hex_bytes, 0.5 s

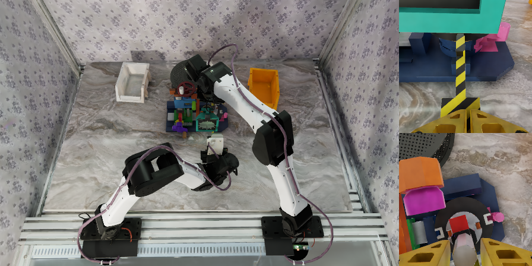R 39 789 600, 11 89 44, 98 -3 -18, 20. L 44 914 479, 2 31 95, 100 -3 -1, 0. Camera 947, -1 87 49, 100 1 0

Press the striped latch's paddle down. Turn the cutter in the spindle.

7E17E97FC7FE7FB7F1FDE8008027FF800800800FFF
